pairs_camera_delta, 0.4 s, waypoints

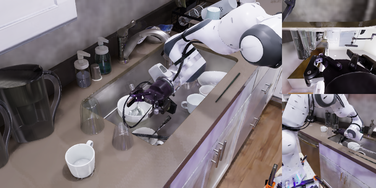R -11 56 1017, -60 51 -62, 80 37 -47, 87. Camera 768, 0 -78 -62

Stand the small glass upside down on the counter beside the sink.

position x=-2 y=+3 z=+2 rotation rx=-0.6 ry=-0.3 rz=+0.2 grip=+1
